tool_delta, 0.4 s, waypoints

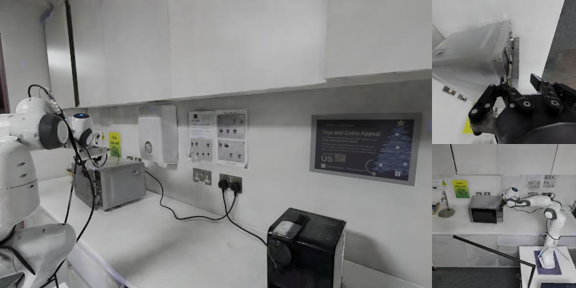R -720 274 1188, -22 85 48, -75 16 -64, 55. Camera 555, 0 13 99, 100 1 0

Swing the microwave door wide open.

R469508511483499500506
